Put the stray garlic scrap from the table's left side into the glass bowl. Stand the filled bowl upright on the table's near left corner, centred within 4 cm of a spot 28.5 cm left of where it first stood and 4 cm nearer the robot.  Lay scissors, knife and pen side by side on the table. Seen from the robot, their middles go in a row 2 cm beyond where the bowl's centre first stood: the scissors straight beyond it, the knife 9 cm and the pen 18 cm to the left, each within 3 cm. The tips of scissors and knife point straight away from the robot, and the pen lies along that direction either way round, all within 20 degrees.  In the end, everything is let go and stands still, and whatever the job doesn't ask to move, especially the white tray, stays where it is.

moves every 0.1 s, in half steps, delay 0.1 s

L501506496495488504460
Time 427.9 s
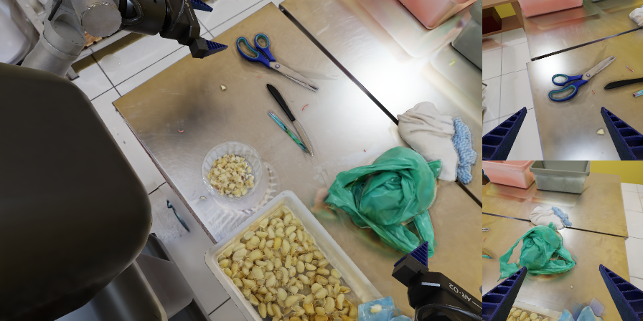C572 R585634256551557565579499439104e524638178 L493664386577557531534505406103e397654330

L501514488489478505460
L508514479487474505460
L507516480485470507460
L509514477487472505469
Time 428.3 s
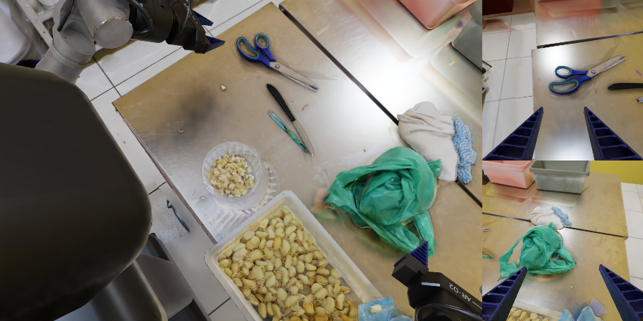C572 R585634256551557565579499439104e524638178 L493668384566564541553499415041e403656328

L508516479487472505485
L507516480485470507500
L508516479485470507500
L508516479485472507500e539498510
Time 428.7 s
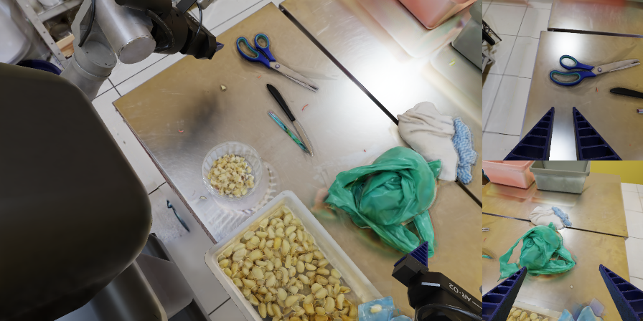C572 R585634256551557565579499439104e524638178 L493672381552571548572494431027e413658327

L508518479485470507500e536494518
L504518483487470508500
L505518479486470510500
L505518479484470509500
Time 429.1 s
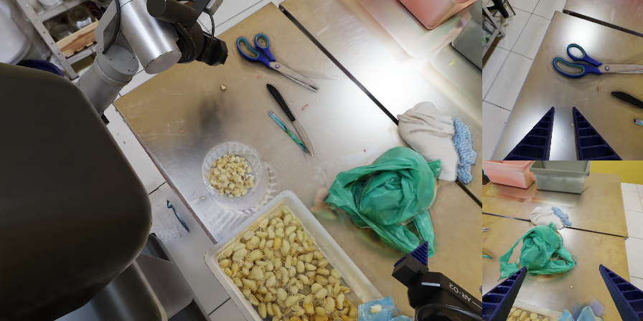C572 R585634256551557565579499439104e524638178 L493676377535579550587492451027e420655332

L507518480485470507500e476412639
L503520482486468510500e464364687
L485526490486464517500e491360660
L480532491485458519500e520382607
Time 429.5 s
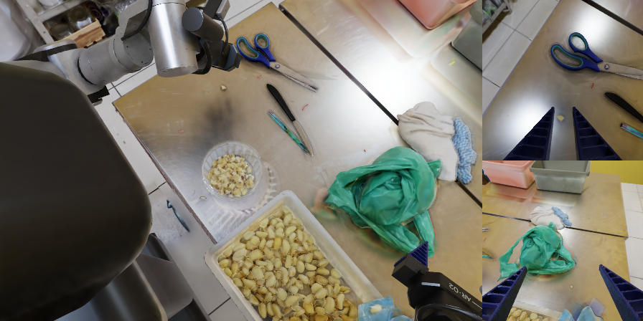C572 R585634256551557565579499439104e524638178 L497679372525585546594489469027e423644346

L483524496487460515500e538414561
L497508500494482508500
L502506497495486504500
L499512492492480504500e523478509
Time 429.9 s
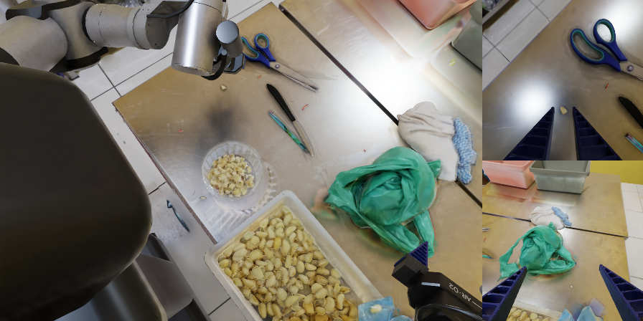C572 R585634256551557565579499439104e524638178 L495682371509590543599495490027e428631357

L501512488491482506500e525476510
L501504498497490505500
L501504498496490502500
L500510493493486503500
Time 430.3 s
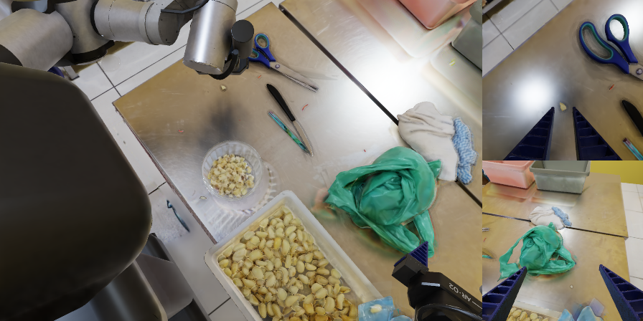C572 R585634256551557565579499439104e524638178 L495684369502592539600498500027e432627358

L501510491492484504500e519476508
L500508493495486504500e516470511
L499500504500492503500
hold
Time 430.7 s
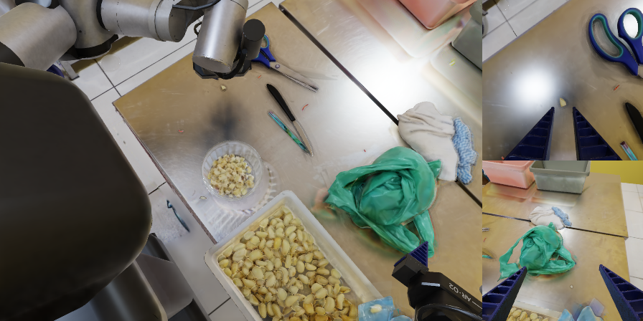C572 R585634256551557565579499439104e524638178 L495686368497594535600500509027e434625359

hold
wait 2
L498506499
L498510499
L501512498
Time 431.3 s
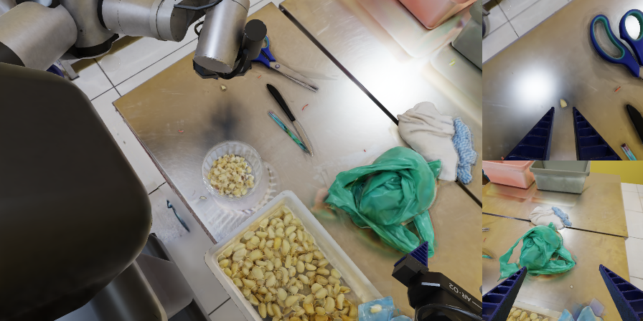C572 R585634256551557565579499439104e524638178 L494687368496594535600500510027e434624360

L501512498e498474513
L498514499e496466517
L497508508
L500510500
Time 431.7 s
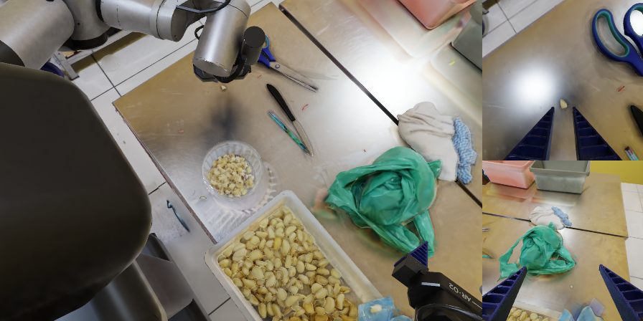C572 R585634256551557565579499439104e524638178 L494689367496594535600501510027e434621361

L501510498
L502512497e501478508
L501514496e502474511
L499508504
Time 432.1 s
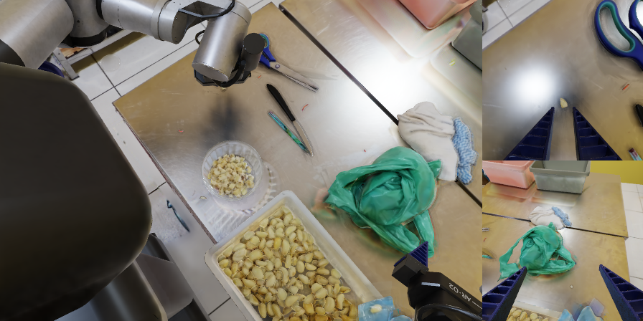C572 R585634256551557565579499439104e524638178 L495691367496594535600500510027e435619361

L498510499
L501510498
L501512496e502488504
L501514496e504484505
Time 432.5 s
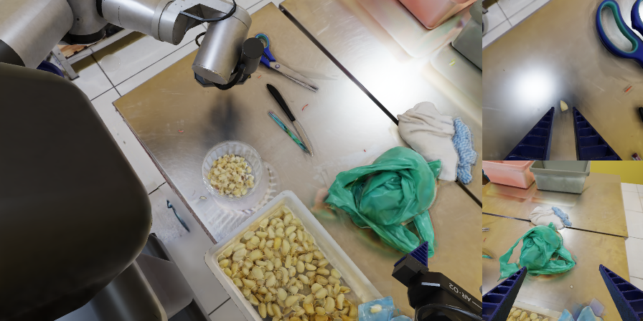C572 R585634256551557565579499439104e524638178 L494694365496594535599500510027e435618362

L500508503
L500510500
L501510498
L501512496
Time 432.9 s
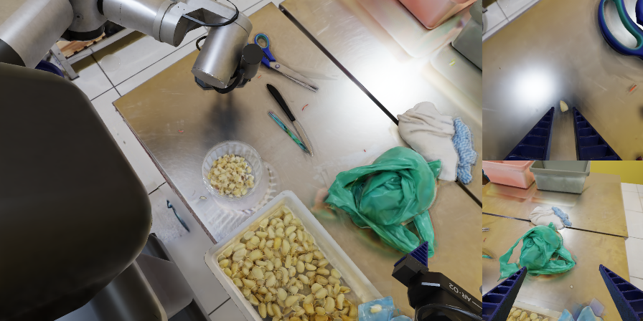C572 R585634256551557565579499439104e524638178 L494696366496593535600500510027e436617362

L501514496
L501514496e503492502
L500500500
L500500500
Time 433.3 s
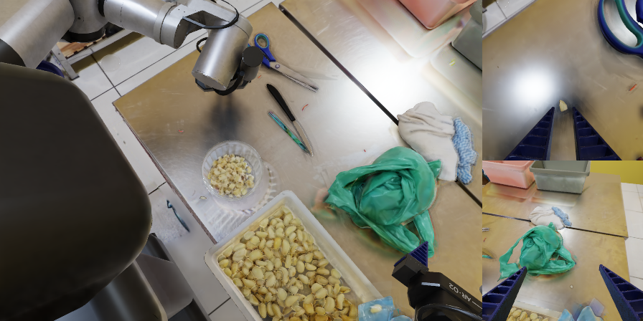C572 R585634256551557565579499439104e524638178 L495696366496593536599500510026e436618362

hold
hold
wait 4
L500498503
L499498504
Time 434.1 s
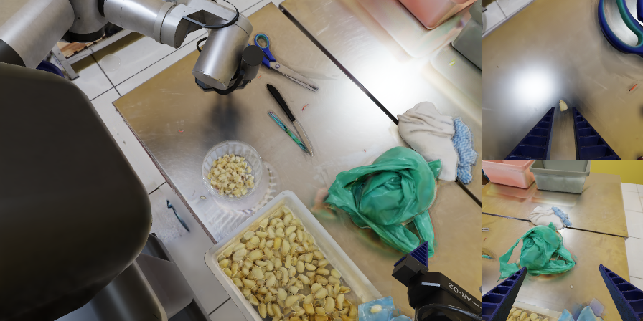C572 R585634256551557565579499439104e524638178 L495696365496594535600500510026e436617362

L499498504503500500482
L500500503501500498482
L500502500500500500491
hold
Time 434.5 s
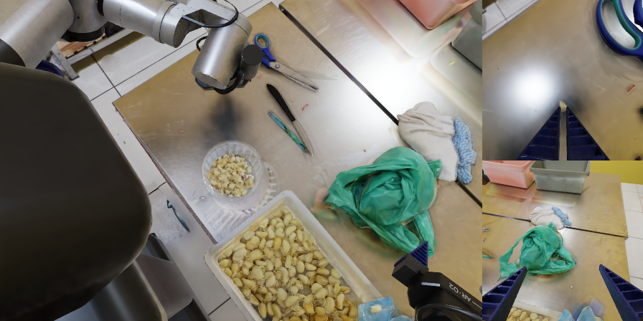C572 R585634256551557565579499439104e524638178 L495695366497593536600500510009e436617362

hold
hold
L501490488497508500500
L502478480496516499500
L505466469495526497500e488466514
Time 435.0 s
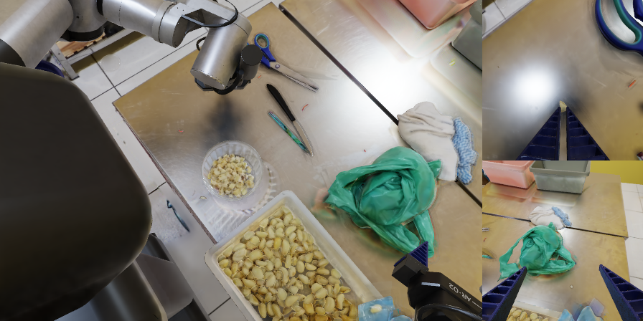C572 R585634256551557565579499439104e524638178 L495694364498594534600500504009e435616363

L507462459493532495500e487462515
L509462452493534495500
L508464450493534495500
L509464448493534495500
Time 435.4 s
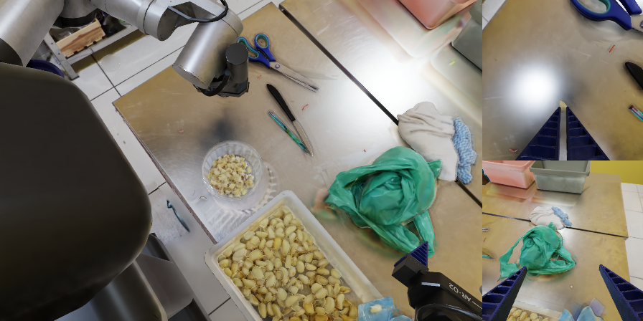C572 R585634256551557565579499439104e524638178 L496686354508596528598498480009e433610365

L509464448492534497500
L508464450491534496500
L510464451492532494500
L508466450493532495500
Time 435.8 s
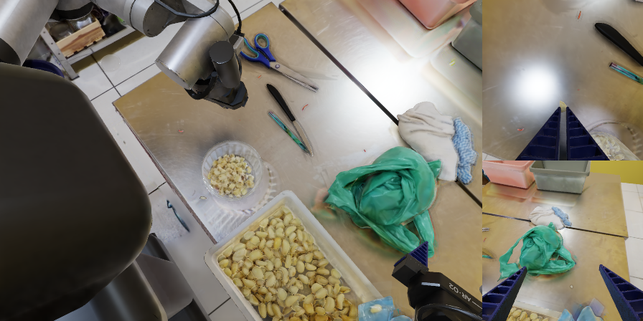C572 R585634256551557565579499439104e524638178 L497679343516597519590494456009e432607366

L509464448493534495500
L509464448492534494500
L509464448492534494500
L508464450493532495500
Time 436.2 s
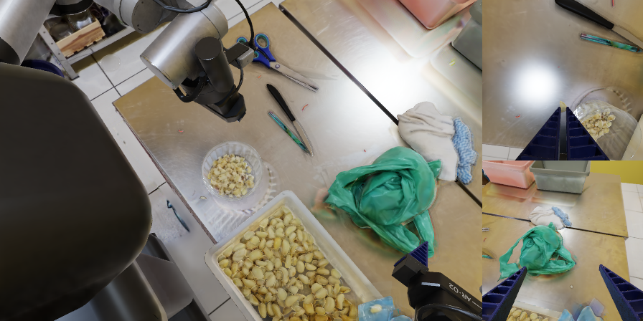C572 R585634256551557565579499439104e524638178 L498673331522597508575488435009e433605366

L510464451493532495500
L510468451492532494500
L509470455493528495500
L506482475497514498500
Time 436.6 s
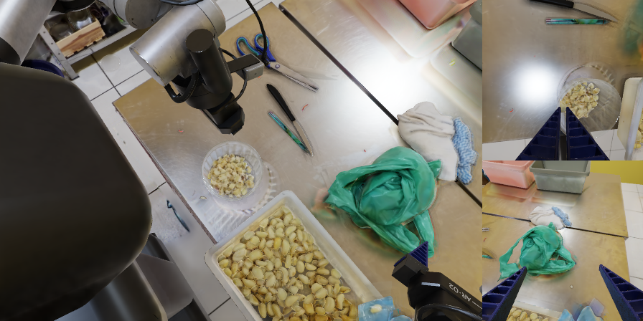C572 R585634256551557565579499439104e524638178 L500666321525597498558483421009e435603366

L503492492
hold
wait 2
L501514488
L501532474
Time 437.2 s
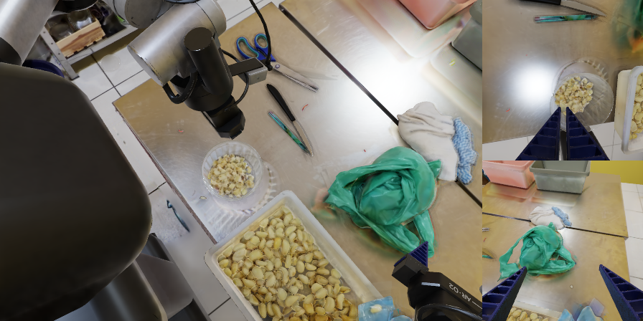C572 R585634256551557565579499439104e524638178 L501666320526596497557482420009e436604365

L496546463
L496548463
L497530476
L498528482
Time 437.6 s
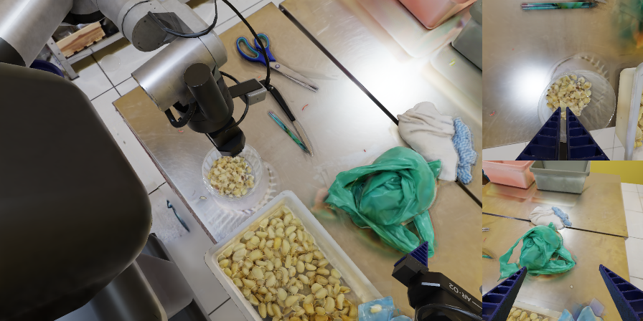C572 R585634256551557565579499439104e524638178 L500674313525597497557482420009e439609363

L501532484
L497536481
L500522490
L499518492
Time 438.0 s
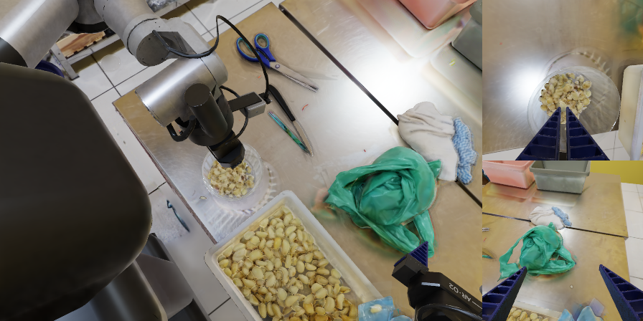C572 R585634256551557565579499439104e524638178 L500680311526597497557482420009e441612362

L500518493
L499518492
L499514494
L499514494
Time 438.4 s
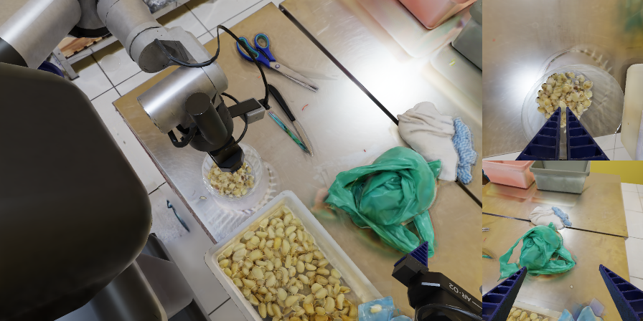C572 R585634256551557565579499439104e524638178 L500683310526597497557482420009e441614361

L500514493
L500514493
L501512496
L500508497500500500512
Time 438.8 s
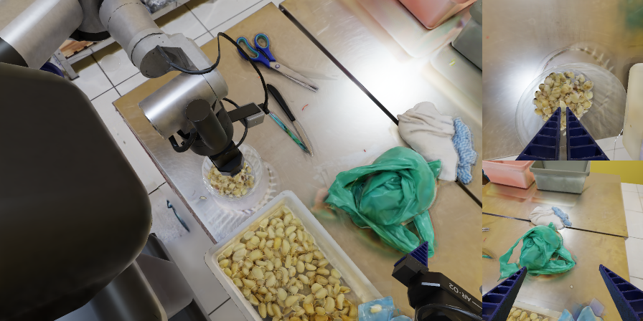C572 R585634256551557565579499439104e524638178 L500685309526597497557482420009e441616360

L501504498500500500512e497512498
L500502497499500502507e497512498
hold
hold
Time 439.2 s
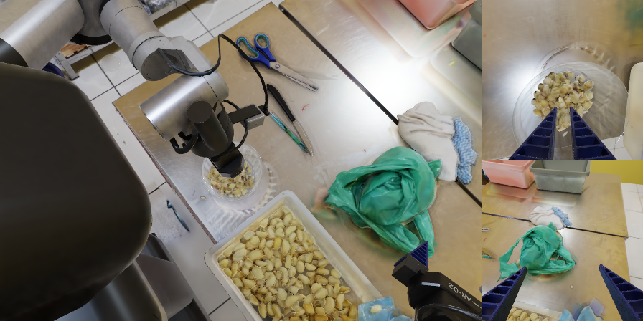C572 R585634256551557565579499439104e524638178 L500685308525597497557483420020e441617360

hold
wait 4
L495472507500500500515
L488444514500500500515
L481436531501500496508
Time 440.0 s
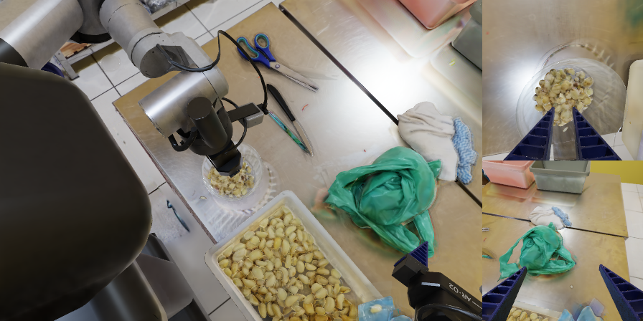C572 R585634256551557565579499439104e524638178 L498680309524597496557483420033e439614362

L468442539
L462474544
L464504545
L479538527
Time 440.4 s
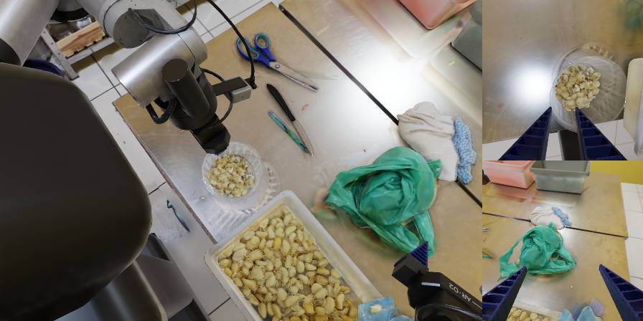C572 R585634256551557565579499439104e524638178 L491675318526597496557482420034e431609365

L501556508
L505550496
L504536498e504532491
L503518500500500500466e502522494
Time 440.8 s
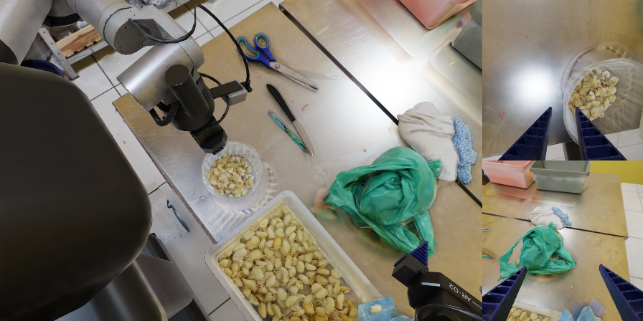C572 R585634256551557565579499439104e524638178 L492684319526596497556482419034e427612365

L500504500499498502466
L502498501500500500481
hold
hold
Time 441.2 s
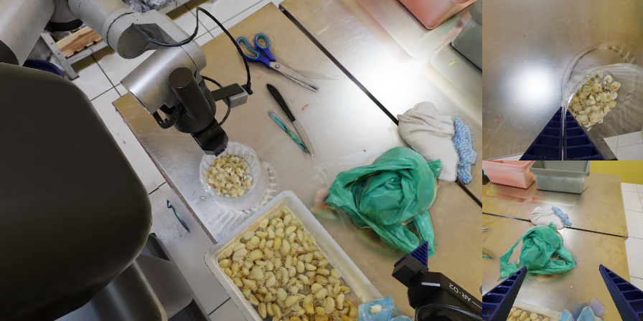C572 R585634256551557565579499439104e524638178 L492685319526597496557482420004e427614365

hold
L497484505
L490470510
L485468521
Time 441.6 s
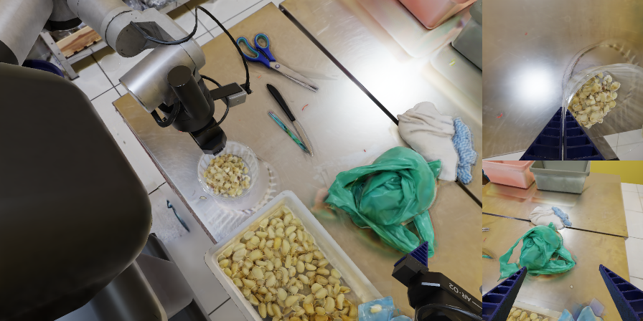C572 R585634256551557565579499439104e524638178 L491682320525597496557482420004e425613366

L482478526
L482486522
L492490511
L493490510
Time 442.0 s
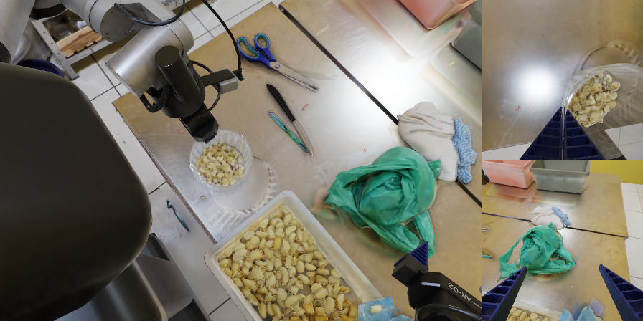C572 R585634256551557565579499439104e524638178 L487679324525597497557483420004e420608367

L490490510
L492492511
L494492508
L494492508
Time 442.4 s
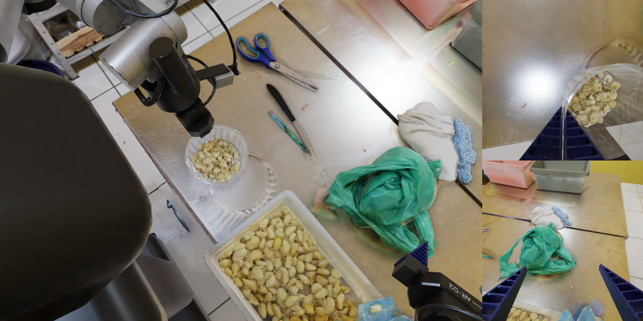C572 R585634256551557565579499439104e524638178 L485678326525597497557482420004e417606368

L494492508
L495494507
L497494505
L499496502
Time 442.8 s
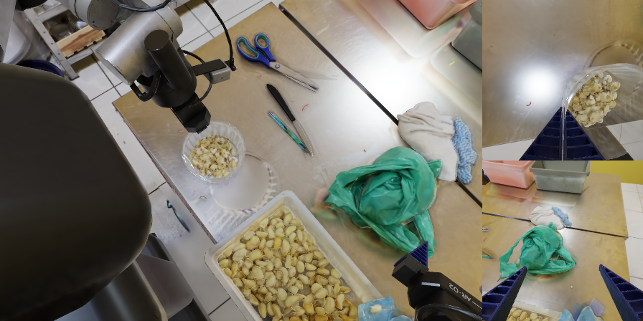C572 R585634256551557565579499439104e524638178 L483677328525597497557482420004e415604368

L502496501
L503496500
L503498500
L503498500
L503498500
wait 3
L482498519
L464500538
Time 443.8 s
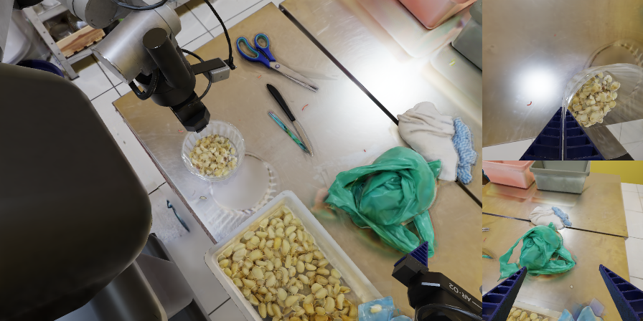C572 R585634256551557565579499439104e524638178 L482676329526596496556481419004e411601368

L456502550
L455502547
L454502548
L451502549
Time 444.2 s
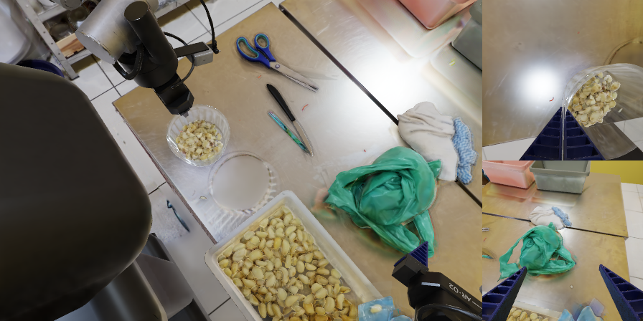C572 R585634256551557565579499439104e524638178 L473677339526596496556482419004e399591366

L453502550
L453502550
L453502550
L450504551
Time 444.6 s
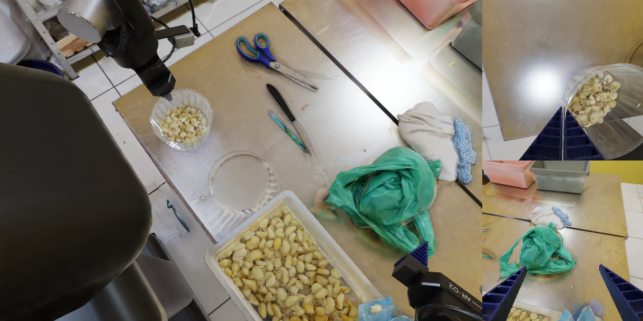C572 R585634256551557565579499439104e524638178 L464676349527596496556481419004e391579361

L449504552
L451504553
L451504553
L450504551
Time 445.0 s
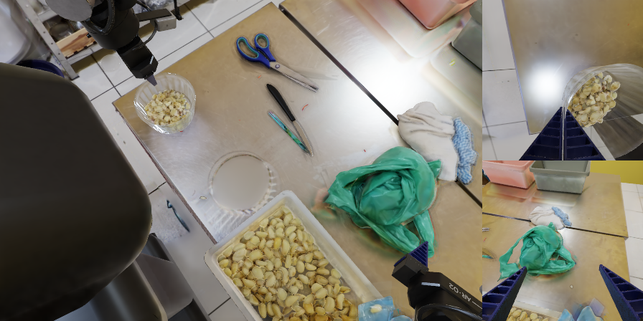C572 R585634256551557565579499439104e524638178 L454677359527596496555481419004e387569356

L452506547
L460508543
L471506531
L478512521
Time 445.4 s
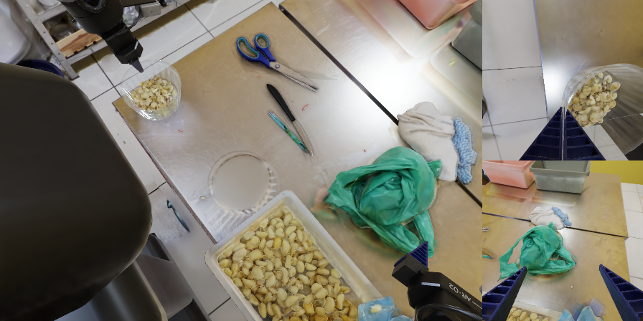C572 R585634256551557565579499439104e524638178 L447678367526596496556482419004e386565354

L481518516
L484520513
L490516508
L494514505
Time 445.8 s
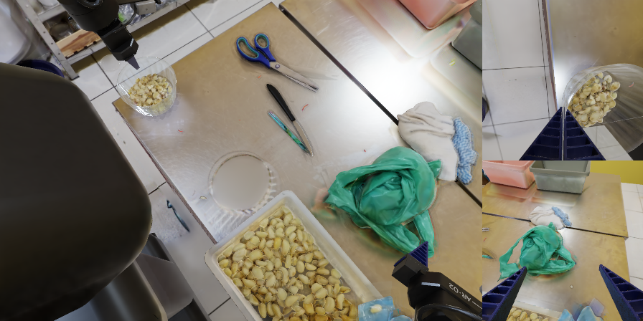C572 R585634256551557565579499439104e524638178 L444681370526596497556482419004e386566354

L495514504
L493514503
L493514503
L493514503
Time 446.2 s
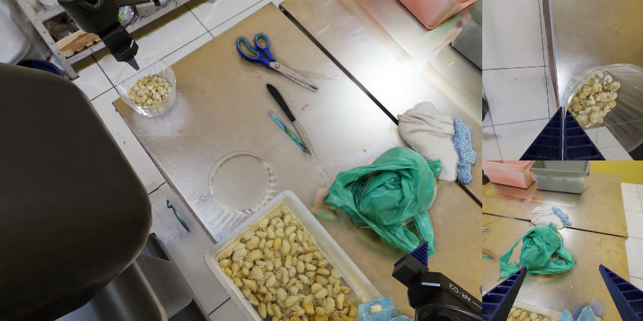C572 R585634256551557565579499439104e524638178 L444683370526596497556482419004e386567355

L495512504
L496508502499498502523
L497504500499498502523
L497504498500500500516
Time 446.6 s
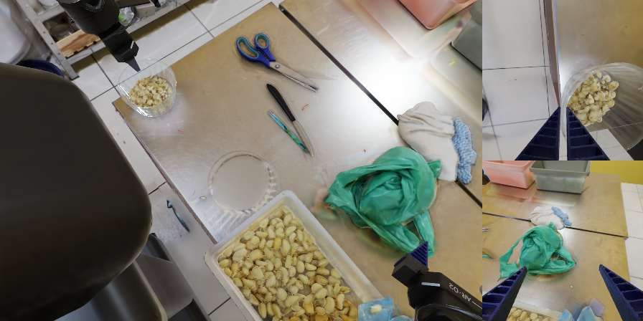C572 R585634256551557565579499439104e524638178 L444684371526596497557482420024e386568356

L497504498
L494504498
L493502500
L494502498
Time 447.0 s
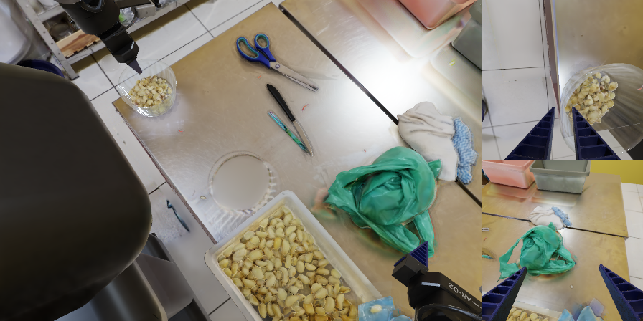C572 R585634256551557565579499439104e524638178 L444684371526596497557482420025e386568356

hold
hold
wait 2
L494472501
L488444504
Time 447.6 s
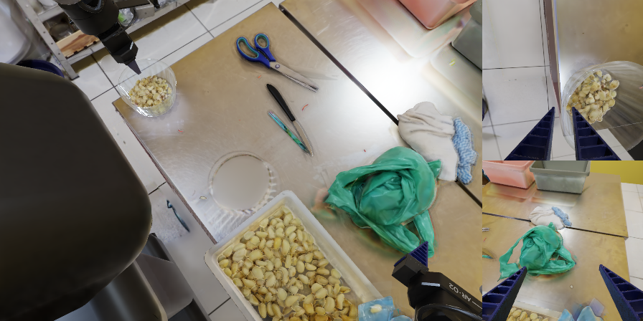C572 R585634256551557565579499439104e524638178 L442682370526596496557481420025e386567355

L519432501503510500509
L549432493503520500509
L568450489502526497505
L572472492503528495500
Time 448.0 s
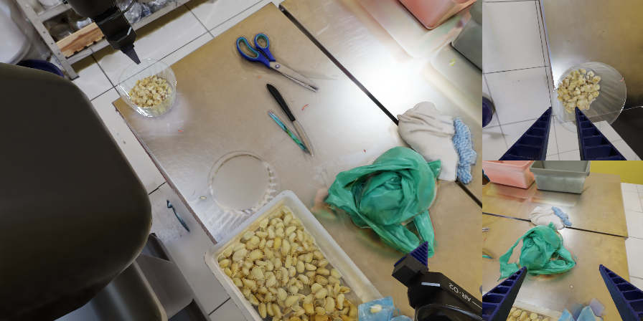C572 R585634256551557565579499439104e524638178 L449670370525597495547483413034e386565353

L573490490503530495500
L573498490503532495500
L572506487503532495500
L573510490503532495500
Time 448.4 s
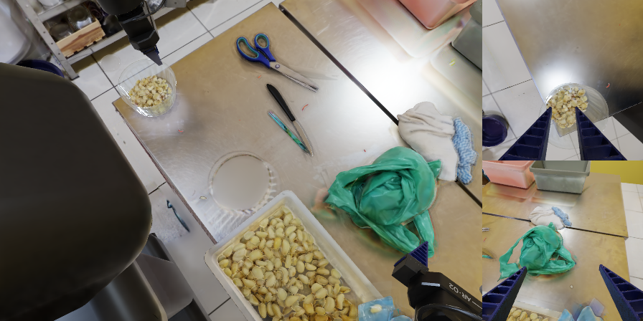C572 R585634256551557565579499439104e524638178 L463670367526596492525485404034e390576360

L571510489503532495500
L572510492503532495500
L571510489503532495500
L571512489503530495500
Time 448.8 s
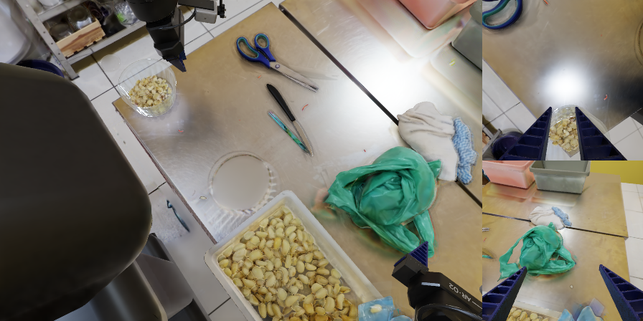C572 R585634256551557565579499439104e524638178 L477673365526596488501487401034e400590366

L568514489502532497500e564566513
L568514489502532497500e568560508
L571510489502530497500
L570510490504532498500
